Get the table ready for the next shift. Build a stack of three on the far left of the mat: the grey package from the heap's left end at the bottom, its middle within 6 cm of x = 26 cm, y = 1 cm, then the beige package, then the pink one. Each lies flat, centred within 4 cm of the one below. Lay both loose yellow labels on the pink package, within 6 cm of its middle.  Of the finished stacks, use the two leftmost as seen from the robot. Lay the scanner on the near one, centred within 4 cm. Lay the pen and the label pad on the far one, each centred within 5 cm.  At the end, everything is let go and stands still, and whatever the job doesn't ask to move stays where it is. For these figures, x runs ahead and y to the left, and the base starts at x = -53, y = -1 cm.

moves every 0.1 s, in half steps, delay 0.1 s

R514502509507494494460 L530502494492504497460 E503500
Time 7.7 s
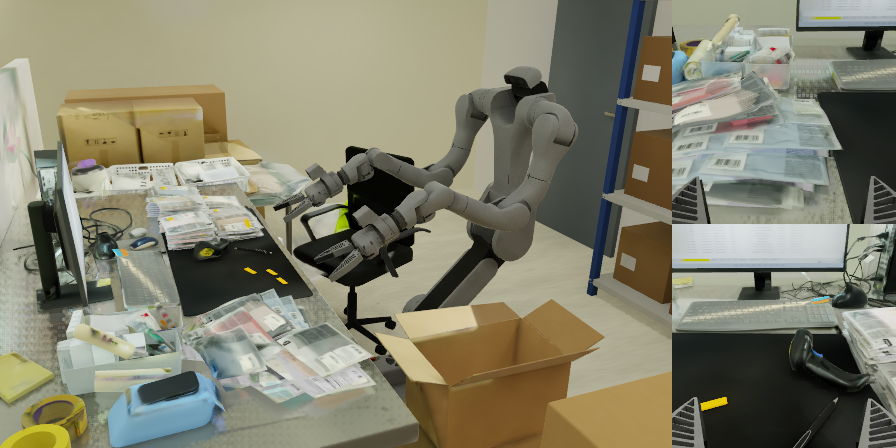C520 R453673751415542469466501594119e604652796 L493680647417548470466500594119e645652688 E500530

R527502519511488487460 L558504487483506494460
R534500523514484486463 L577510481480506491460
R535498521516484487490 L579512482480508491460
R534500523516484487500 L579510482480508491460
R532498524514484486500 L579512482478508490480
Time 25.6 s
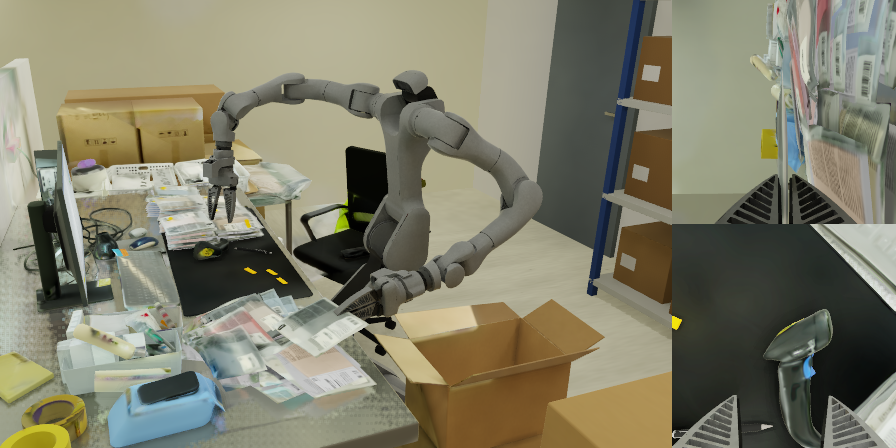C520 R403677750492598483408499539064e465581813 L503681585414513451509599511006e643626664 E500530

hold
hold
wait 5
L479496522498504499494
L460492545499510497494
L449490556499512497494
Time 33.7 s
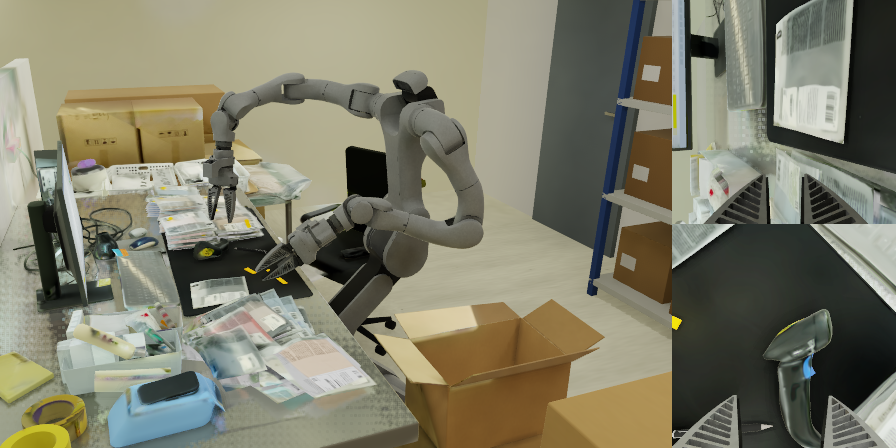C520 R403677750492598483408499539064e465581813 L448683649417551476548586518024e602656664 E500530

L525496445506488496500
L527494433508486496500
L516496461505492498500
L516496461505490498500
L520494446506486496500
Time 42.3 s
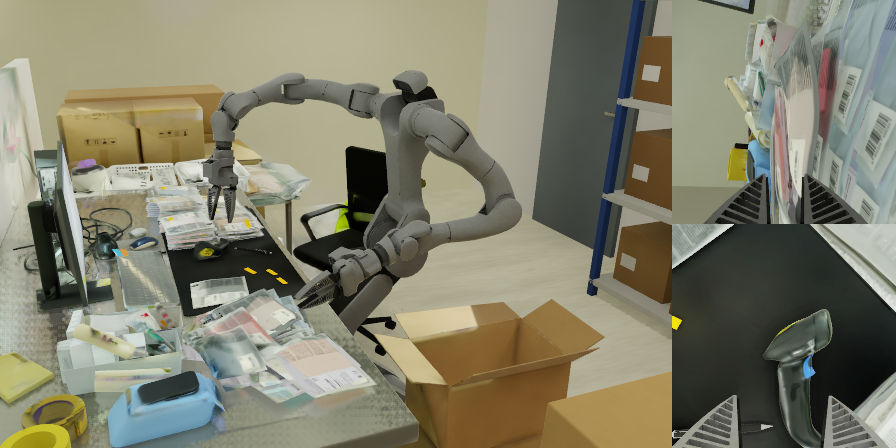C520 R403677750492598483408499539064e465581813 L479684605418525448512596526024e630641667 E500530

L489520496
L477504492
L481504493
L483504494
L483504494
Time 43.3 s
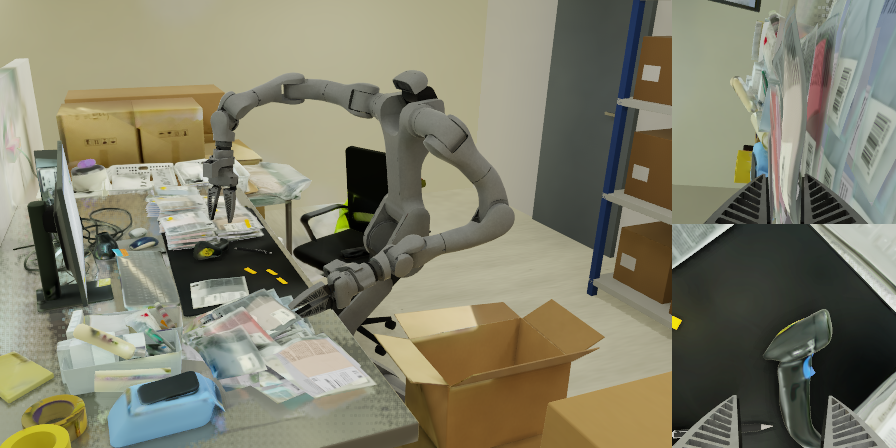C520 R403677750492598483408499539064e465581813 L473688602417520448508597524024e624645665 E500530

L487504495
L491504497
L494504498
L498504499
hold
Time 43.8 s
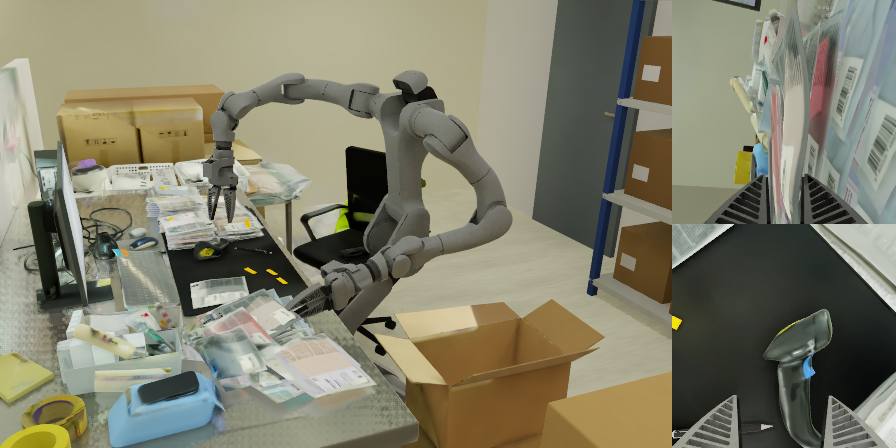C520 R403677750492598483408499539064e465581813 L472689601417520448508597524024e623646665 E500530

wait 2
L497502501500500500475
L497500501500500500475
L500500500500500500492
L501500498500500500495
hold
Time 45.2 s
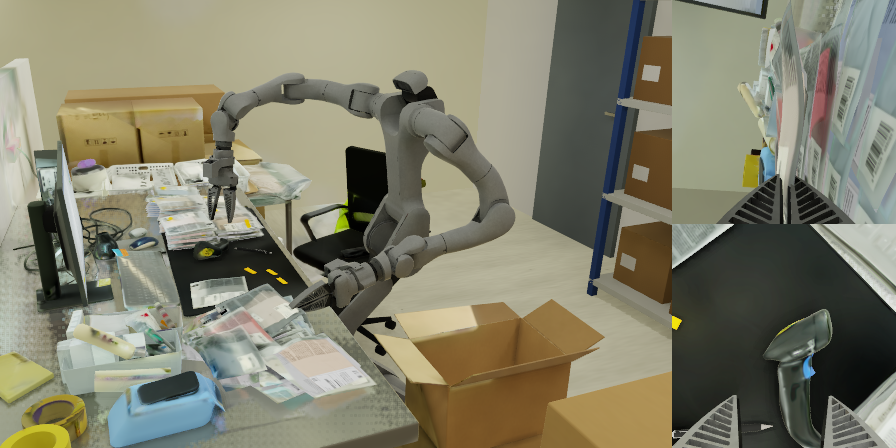C520 R403677750492598483408499539064e465581813 L475686606416516448506598520004e626644666 E500530

L526488529496502499497
L515492516
L512492515
L512488513497502501497
L512490515
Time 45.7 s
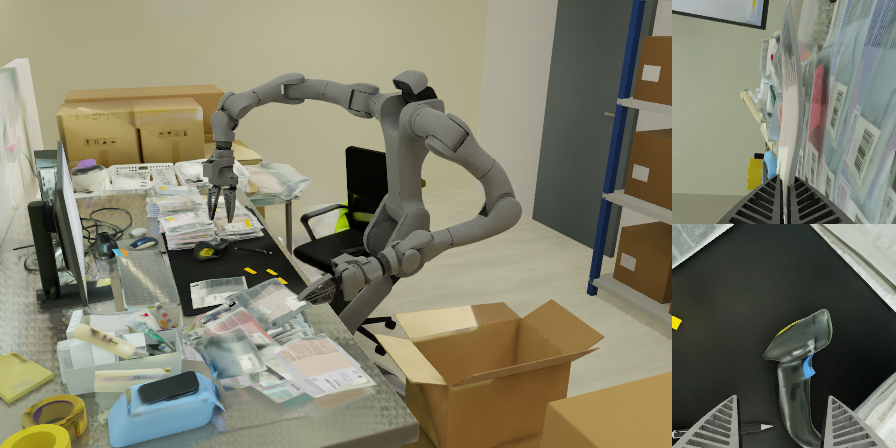C520 R403677750492598483408499539064e465581813 L479684610415516449507598519004e630641668 E500530

L510492512
L508490514498502499497
L508492514
L508494514496502499497
L508494512
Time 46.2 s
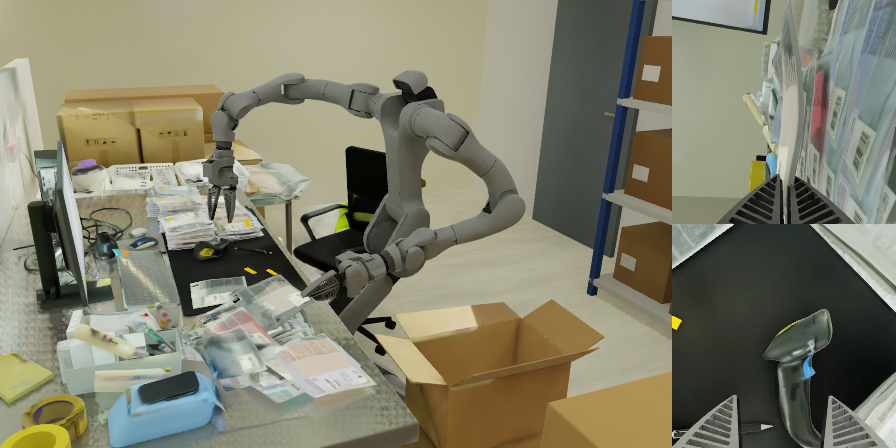C520 R403677750492598483408499539064e465581813 L481683613415516450508598518004e633638669 E500530

L504494506
L501494503
L501494503
L501494503
L501496503
L500496500
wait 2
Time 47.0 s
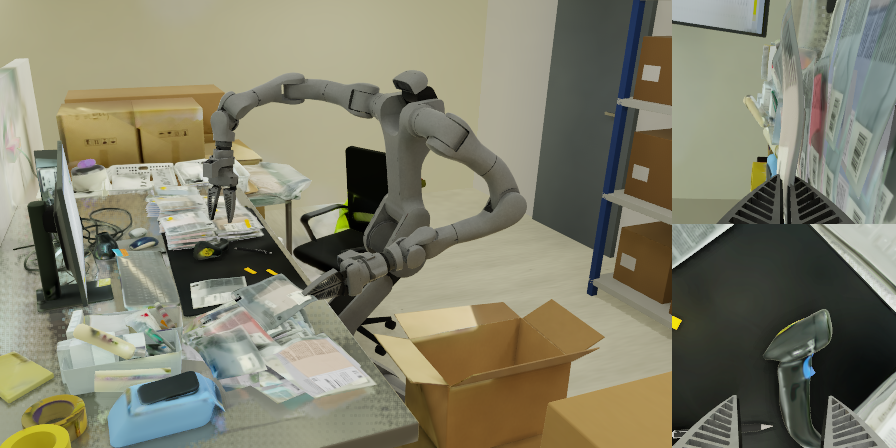C520 R403677750492598483408499539064e465581813 L482682614415516450508598517004e634638669 E500530

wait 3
L480490520496510499497
L458480540492518497497
L445476550491522497497
L443478551492522497497
L442482553494520498497
L442484553494518498497
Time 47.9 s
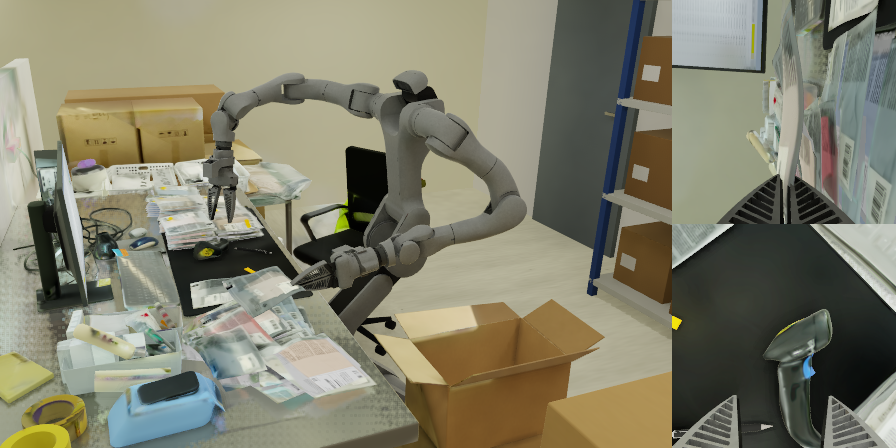C520 R403677750492598483408499539064e465581813 L472678623409515462513599509004e631639664 E500530

L442488553496516499497
L440492552499516497497
L443494551499514497497
L443496549499514497497
L441502551499512497497
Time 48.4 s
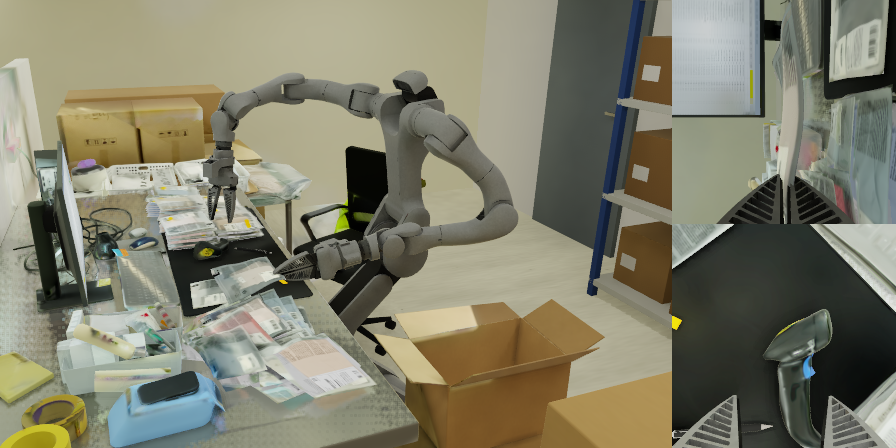C520 R403677750492598483408499539064e465581813 L457677637405517474516598506004e622644659 E500530

L442504547499512497497
L443512545499512497497e449524481
L442518547499512497497
L445522544499510497497
L448530538500510496497
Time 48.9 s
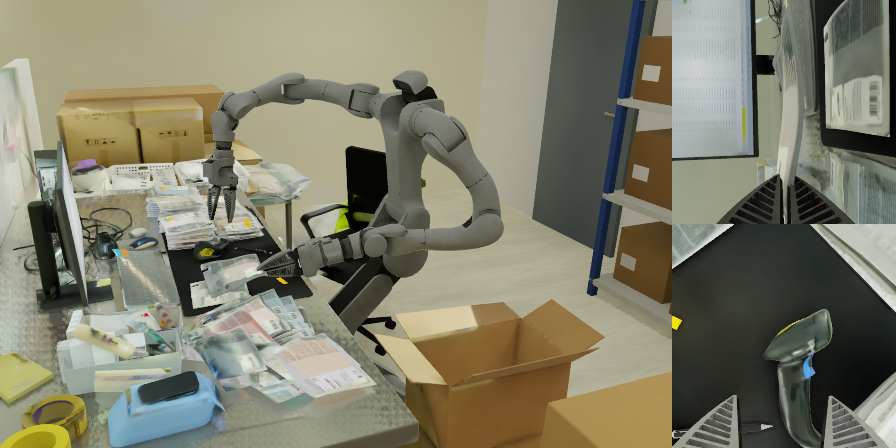C520 R403677750492598483408499539064e465581813 L445680648403519483519598503004e613649656 E500530

L453538536501510496497
L457536531501508496497
L468524522
L476520519501504498497
L480524518
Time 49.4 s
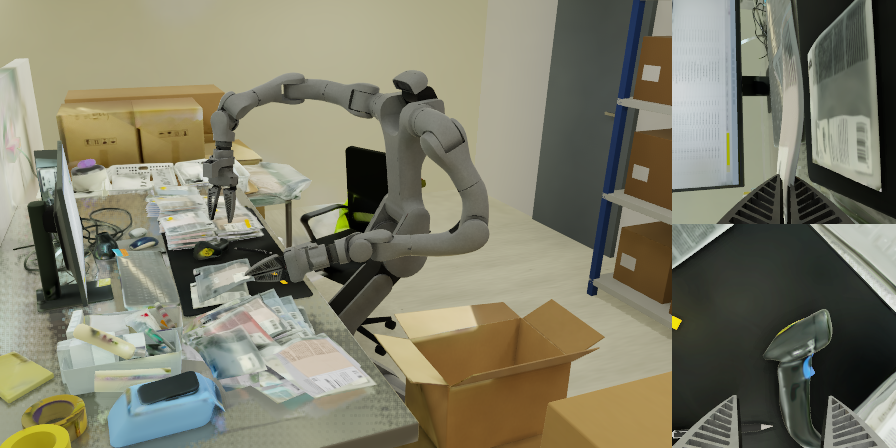C520 R403677750492598483408499539064e465581813 L435688656403522489522597503004e603654655 E500530

L481522516501504498497
L484516513
L487512512
L492510510
L493508506
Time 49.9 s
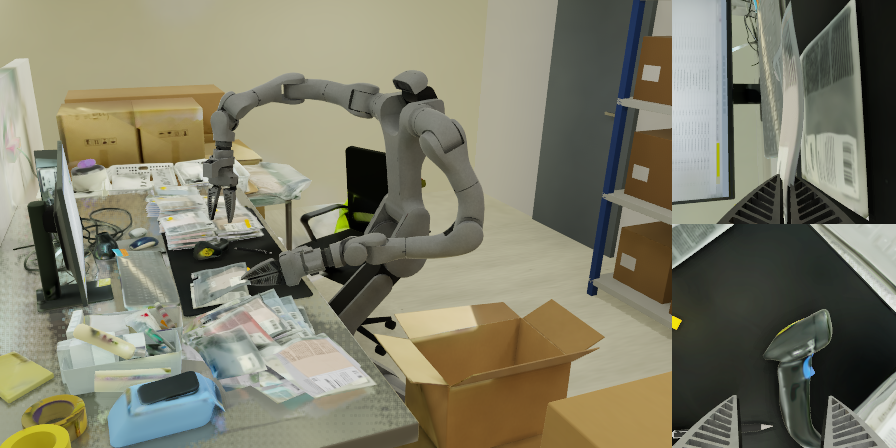C520 R403677750492598483408499539064e465581813 L432692659403523490523597503004e599655656 E500530

L495510507
L495512507
L495512507e492500493
L495510507e492500493
L497506501
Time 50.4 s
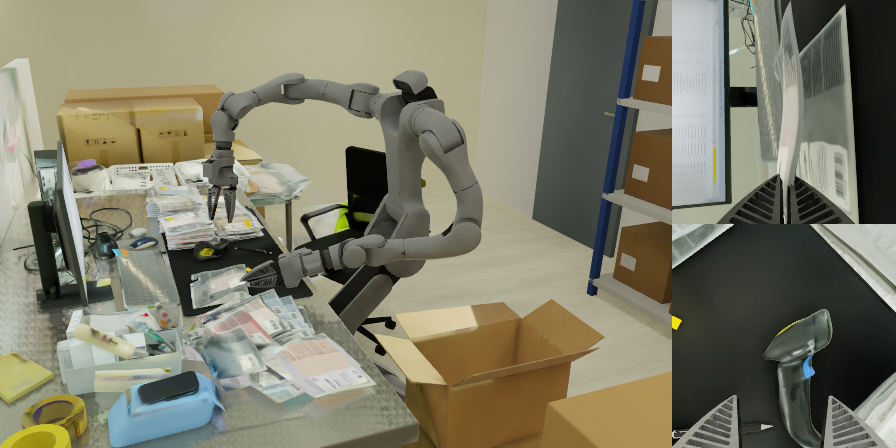C520 R403677750492598483408499539064e465581813 L431694661403523491523597502004e598655656 E500530

L498504499
hold
hold
hold
hold
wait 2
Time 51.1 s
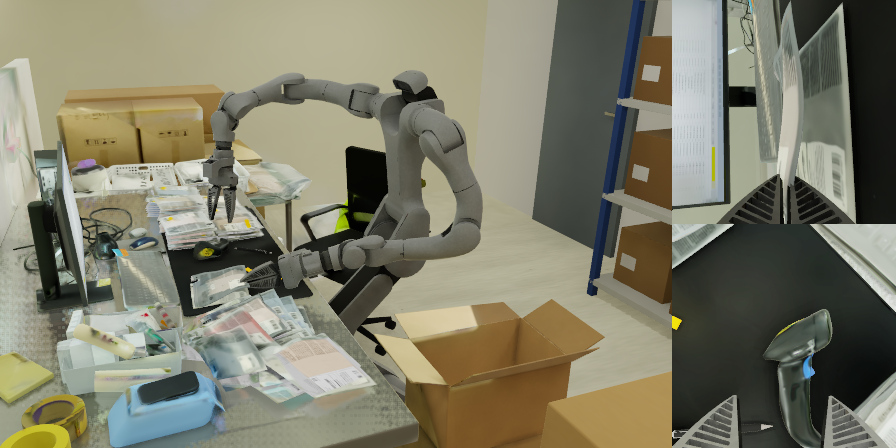C520 R403677750492598483408499539064e465581813 L431695661403523491523597502004e597655655 E500530

hold
L502512501500502483523
L504524500502502467523
L515514499503500469517
L524504498502500477500
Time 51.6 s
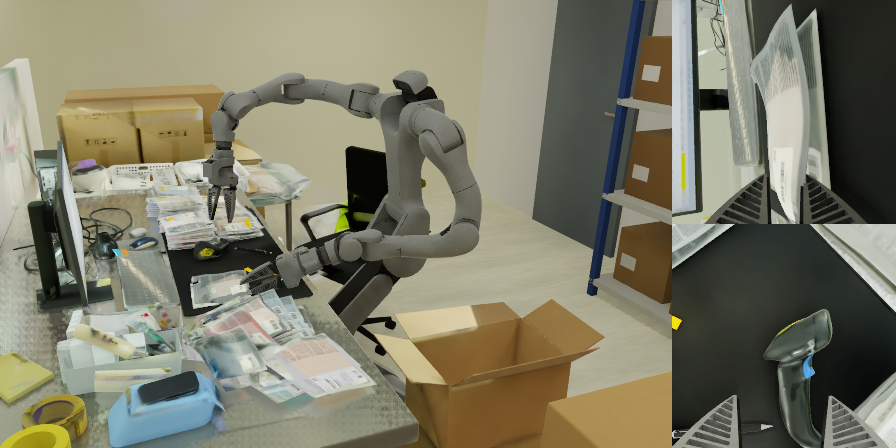C520 R403677750492598483408499539064e465581813 L432700661408538492538593503024e597655654 E500530

L543498499500500487500
L557490496
L565470469502490494500
L564444443505482491500
L560432424507478494500
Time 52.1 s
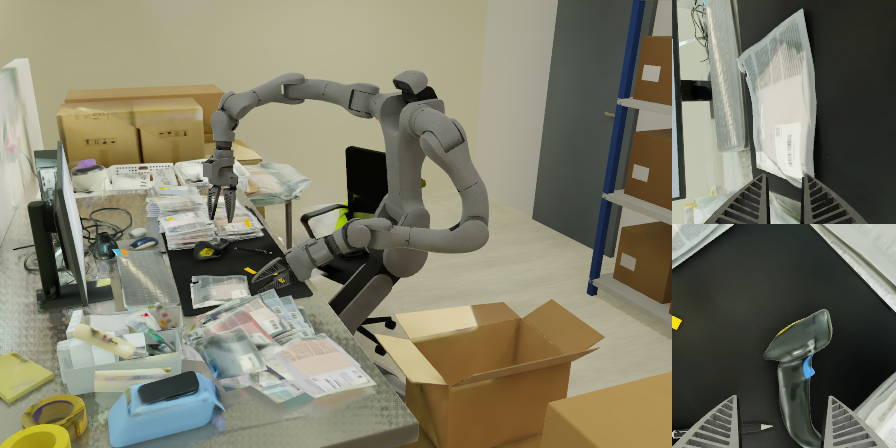C520 R403677750492598483408499539064e465581813 L445693655413547487546588508024e604652653 E500530

L557436421507478494500
L550458429508478495500
L541472436507480498500
L540484438507480498500e517492500
L530492460505486498500e510494497
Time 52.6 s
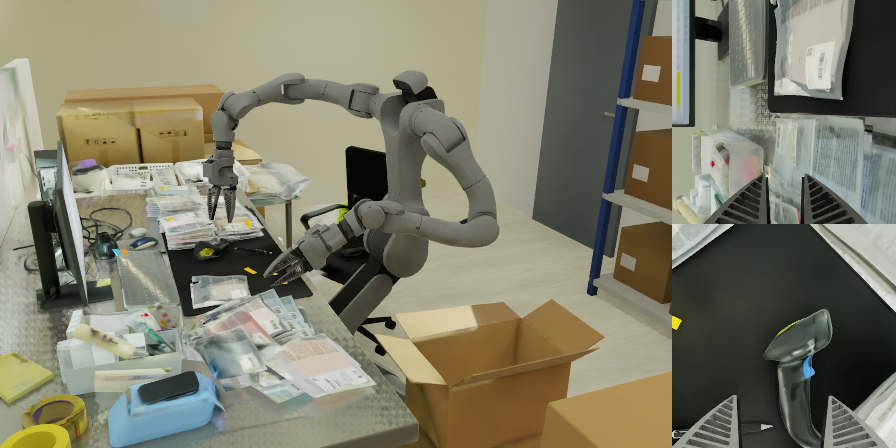C520 R403677750492598483408499539064e465581813 L456683636418550474546586521024e611650654 E500530

L529492457505486498500
L533492444505482498500
L537490439505478498500
L529494457505484498500
L523492462503488499500
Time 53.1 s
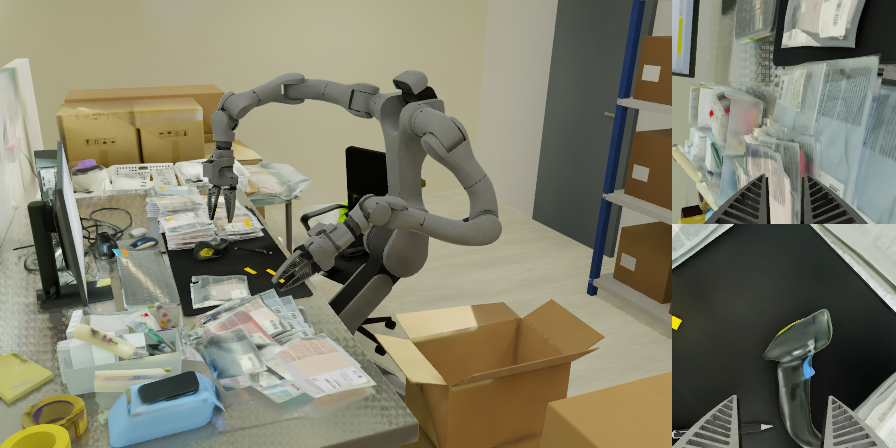C520 R403677750492598483408499539064e465581813 L463681625423553465544584531024e612649655 E500530

L522494463503488499500
L523496468505488498500
L519494471503490499500
L512490474500492500500
L512494479
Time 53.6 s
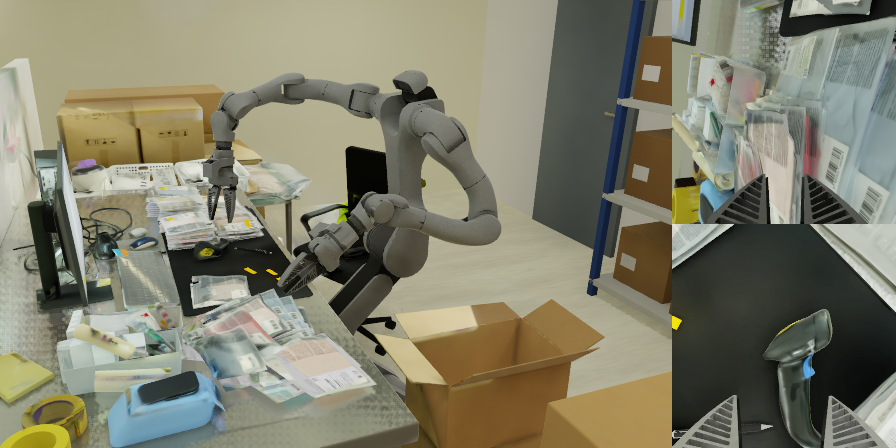C520 R403677750492598483408499539064e465581813 L467680618426555461542583536024e612650656 E500530

L509494482500496500500
L509496488503496499500
L509498488
L507494486502494501500
L509496488
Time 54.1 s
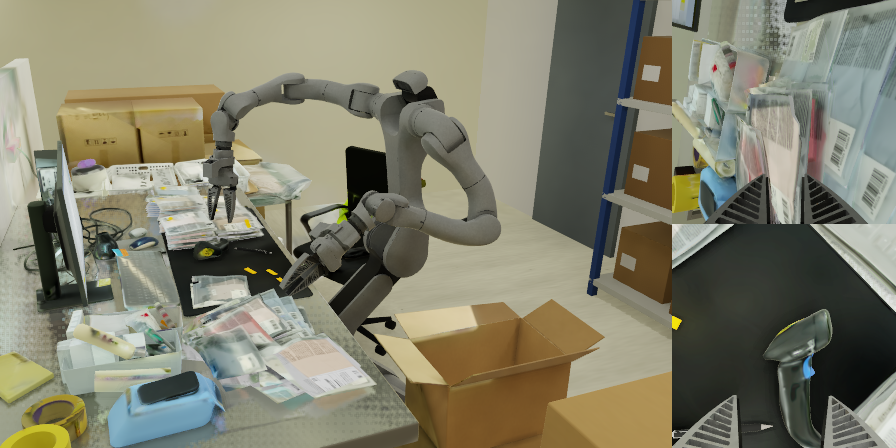C520 R403677750492598483408499539064e465581813 L469679615428556459541582539024e612650656 E500530

L505496493
L504498495
hold
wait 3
L477506487501500498500
L450514475501500496500
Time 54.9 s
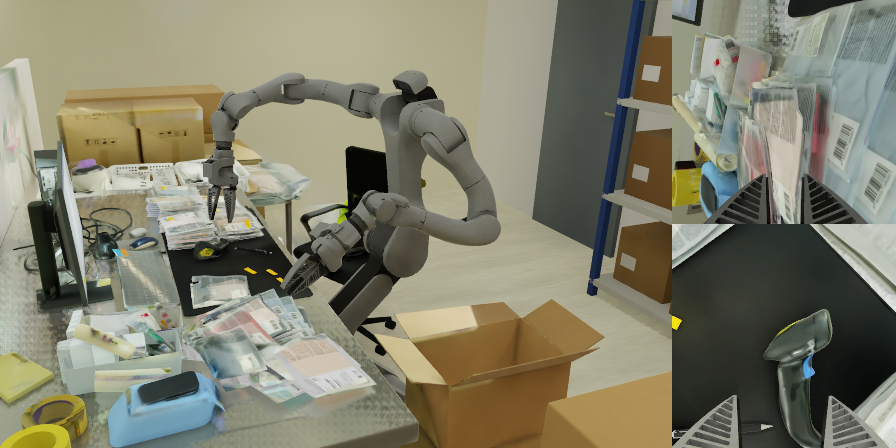C520 R403677750492598483408499539064e465581813 L469679613428556458541582540024e611650656 E500530

L435512469
L432510471501502496500
L430512470
L430508470501502498500
L432510471501502496500e430498459
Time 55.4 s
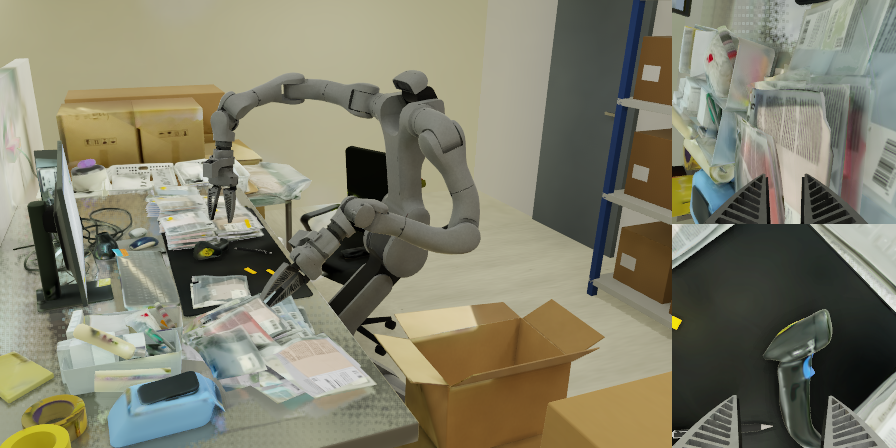C520 R403677750492598483408499539064e465581813 L454684605430559459544580541024e594653649 E500530

L430510470e429492457
L434508465501500498500
L460510477
L484514492
L497516503
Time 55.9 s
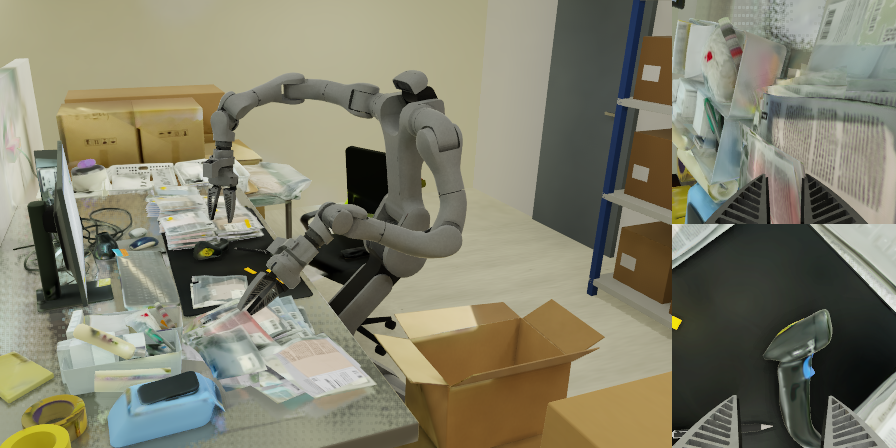C520 R403677750492598483408499539064e465581813 L443687599431561460545579542024e582653643 E500530

L500518504
L502512507
L505508508
L513504511
L520500514e521494495
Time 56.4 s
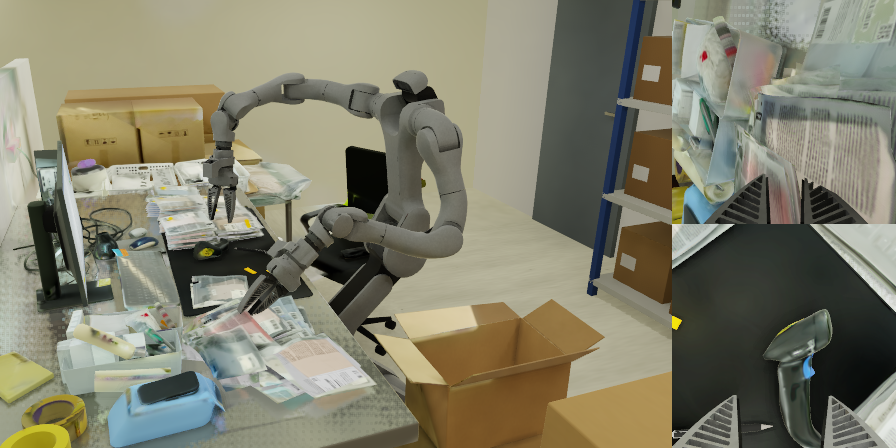C520 R403677750492598483408499539064e465581813 L443689601431560460545579542024e584653643 E500530

L527500514e524494494
L526502516
L525502518
L526502516
L527502512
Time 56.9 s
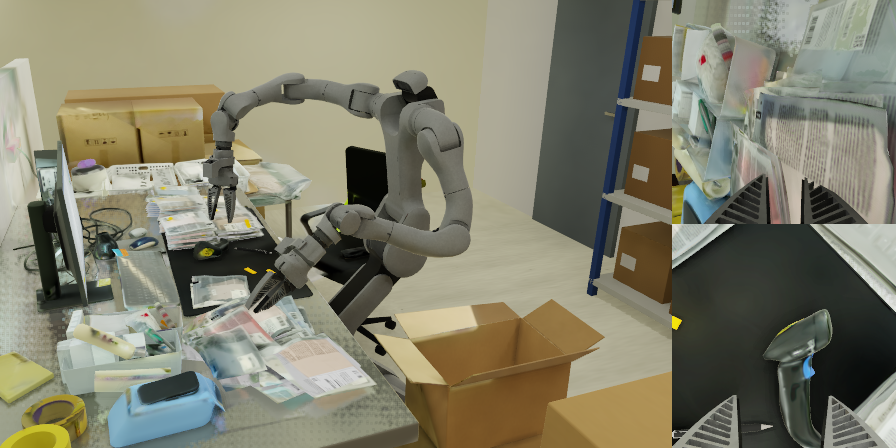C520 R403677750492598483408499539064e465581813 L448688604431560461545579542024e588652644 E500530

L527502512
L527502512
L527500512
L523496508e518490492
L518490504e512490485
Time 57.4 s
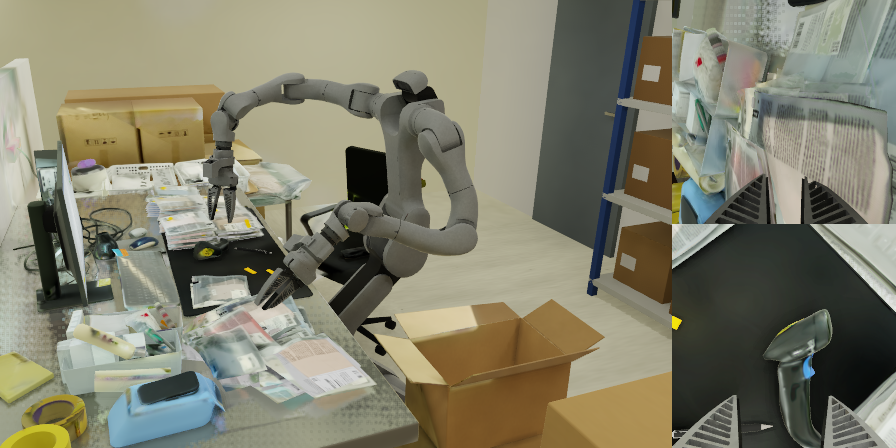C520 R403677750492598483408499539064e465581813 L453687607431561461545579542024e594652645 E500530

L520480510
L524470515
L539472515497500503500
L548482514496500505500
L549494516496500505500
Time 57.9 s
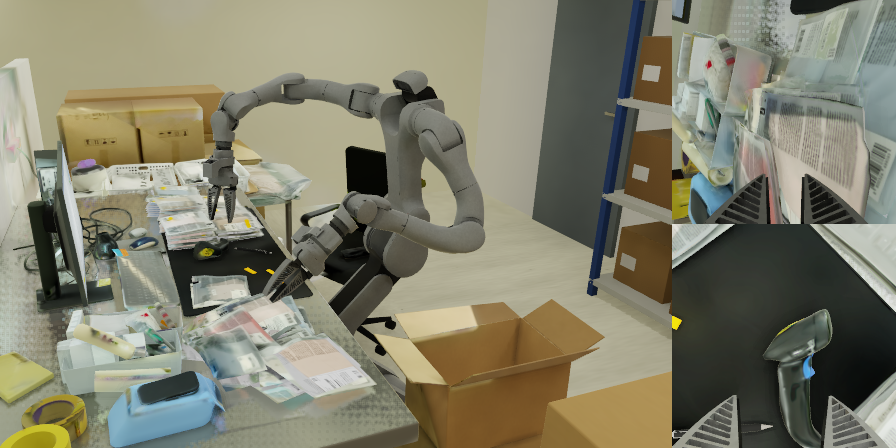C520 R403677750492598483408499539064e465581813 L461681610430559460544580541024e600650644 E500530

L530500511
L524502509e531488503
L523496506497500503500e531486503
L523496506
L523500508
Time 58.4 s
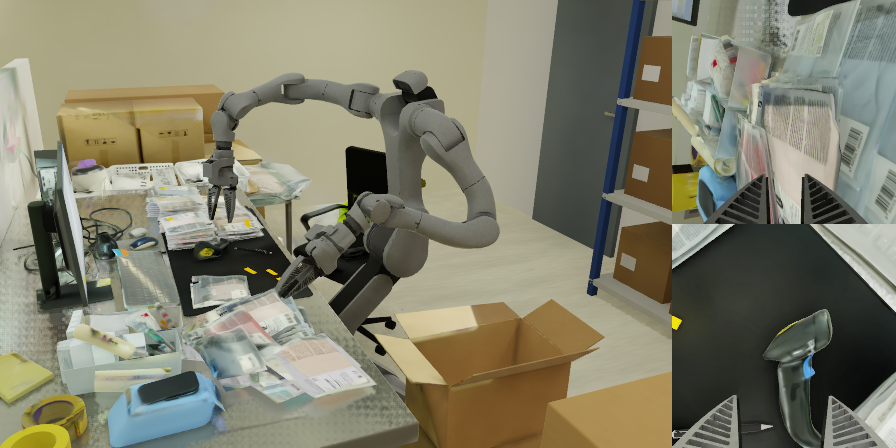C520 R403677750492598483408499539064e465581813 L467680612428556459542582539024e609647647 E500530

L517498506499500502500
L514498503
L515500506499500502500
L512498507
L512500507499502502500
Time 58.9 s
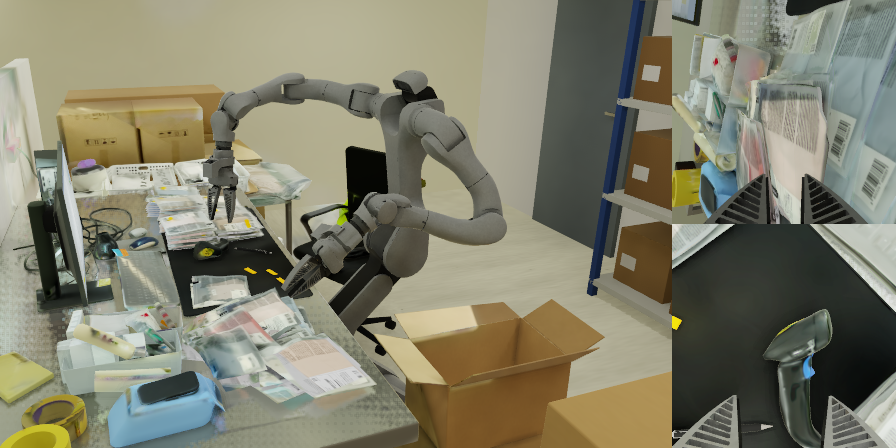C520 R403677750492598483408499539064e465581813 L471680613428555458541583539024e614645648 E500530

L507500505
L504502506
hold
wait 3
L500514500493502514506
L503530497486504527506
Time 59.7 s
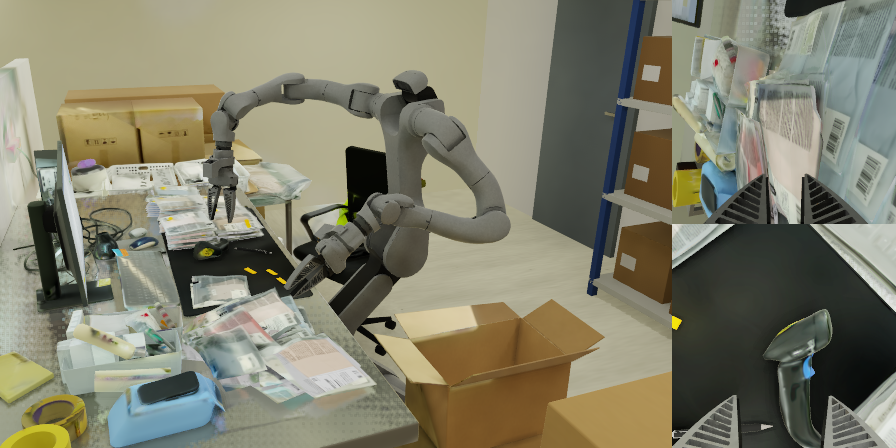C520 R403677750492598483408499539064e465581813 L470678613424549458536586536026e618644651 E500530

L518560498484504526500
L518562498485504524500
L501556496489504519500
L488546493493502514500
L486526493497500508500
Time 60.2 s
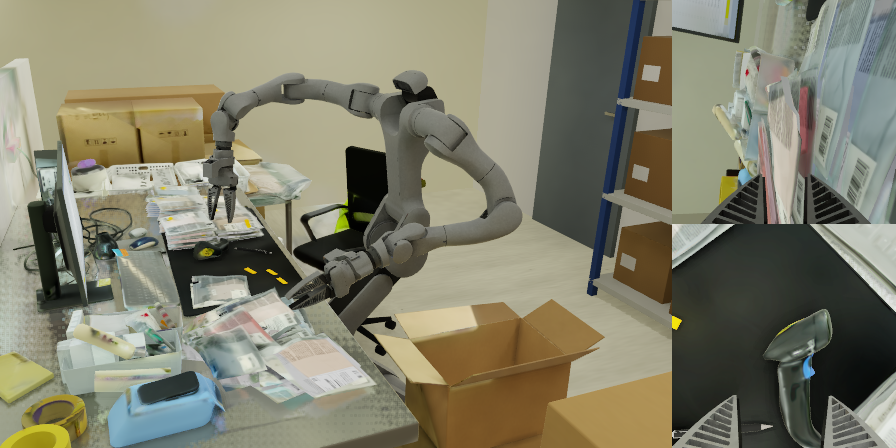C520 R403677750492598483408499539064e465581813 L471689612414526456517596524029e626641657 E500530

L483510489
L478502490
L478504490
L488504493
L489504496
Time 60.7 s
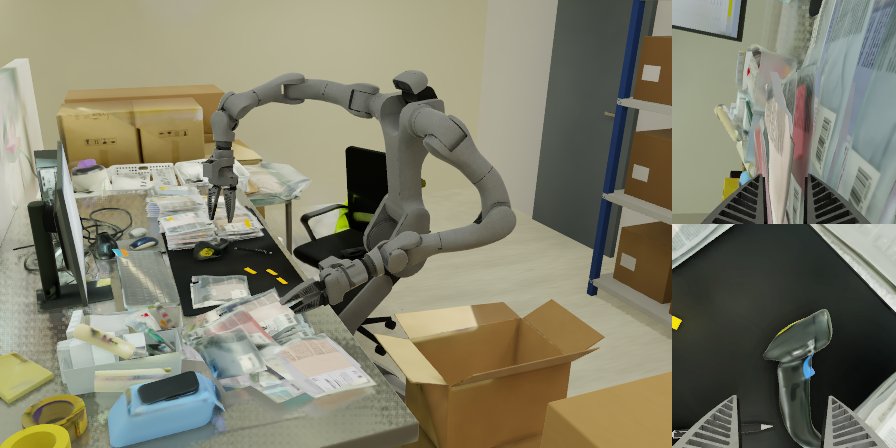C520 R403677750492598483408499539064e465581813 L467690610414525455516596524029e622644656 E500530

L489504496
L487504495
L488504493
L486504493
L489504496
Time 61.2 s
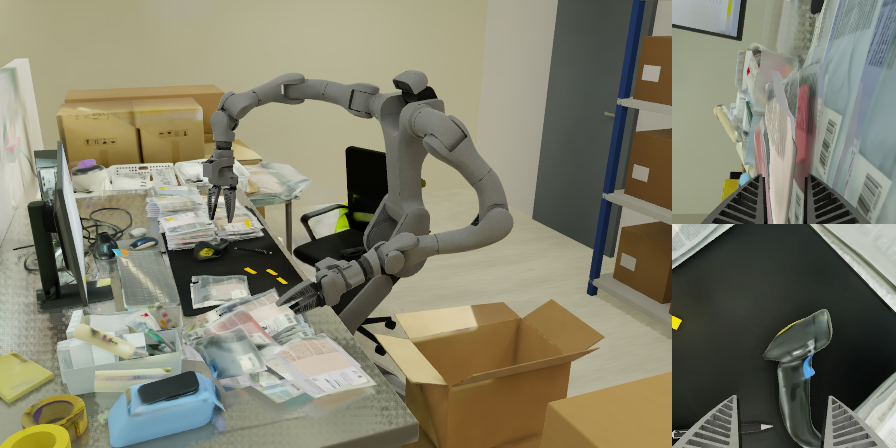C520 R403677750492598483408499539064e465581813 L464691609414525455516596524029e620645656 E500530

L494502498
L498504499
hold
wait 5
L500500500500500500471
L500500500500500500471
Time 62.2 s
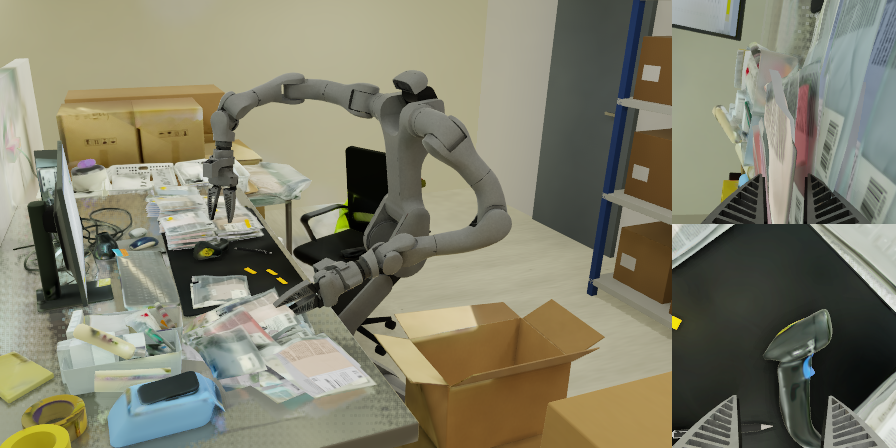C520 R403677750492598483408499539064e465581813 L464691608414525456516596524012e619645655 E500530

L500500500500500500488
L500500500500500500494
L500500500500500500494
L500500500500500500495
L500496500495500509495
L500494500491500518495
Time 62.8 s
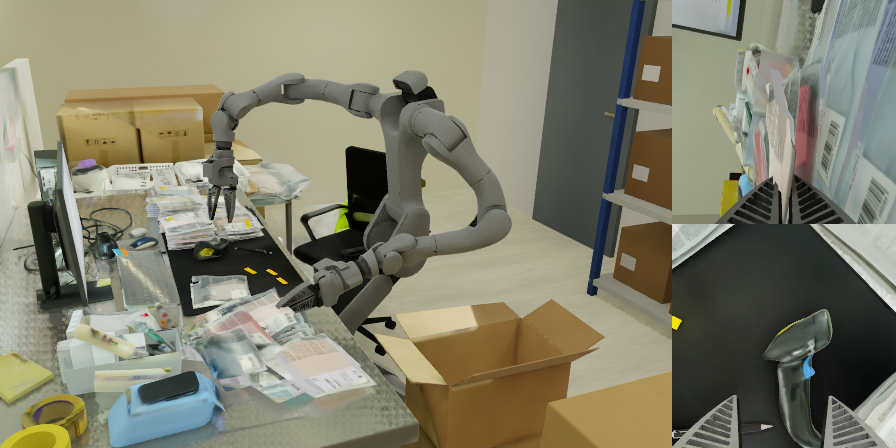C520 R403677750492598483408499539064e465581813 L463691608414523455514596522005e620645655 E500530

L515488516493502512495
L531484533497504503500
L536480541496504500500
L532482533496504500500
L526486527
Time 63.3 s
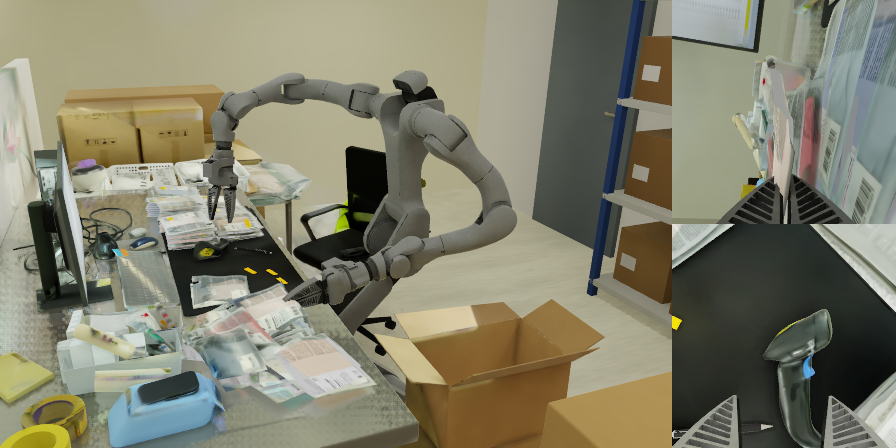C520 R403677750492598483408499539064e465581813 L468688614411517457509598519004e624643658 E500530

L516488514
L513488511496500500496
L515488512
L515488512
L514490509
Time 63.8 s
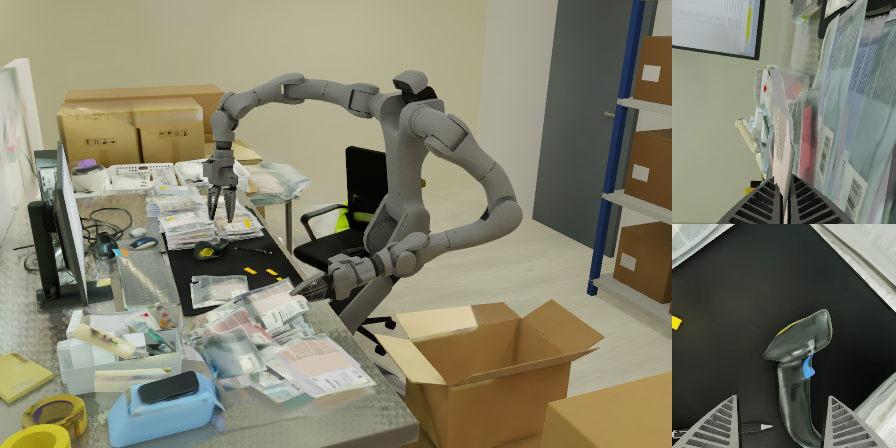C520 R403677750492598483408499539064e465581813 L472686618411516457510598517004e628640659 E500530

L512490507497502501496
L511490506
L510488508
L507488509
L504492506
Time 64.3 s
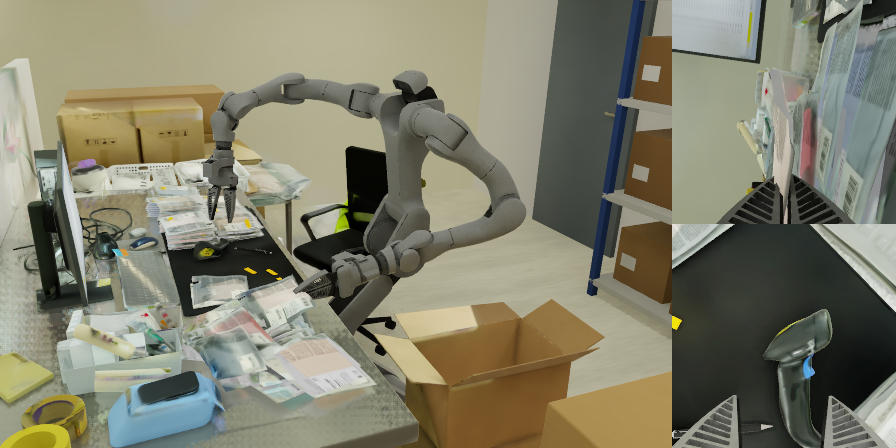C520 R403677750492598483408499539064e465581813 L474685620411516458510598517004e630638660 E500530

L502494501
L503494499
L503494499
L503494499
L501494498
hold
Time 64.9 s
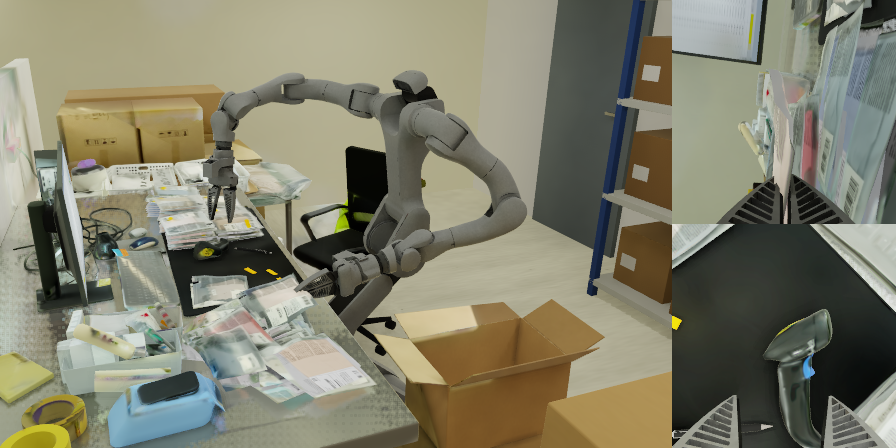C520 R403677750492598483408499539064e465581813 L475684620411516458510598516004e630638660 E500530

hold
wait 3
L480488520494504498496
L461476541491510497496
L451468546492512497496
L449472545494512498496
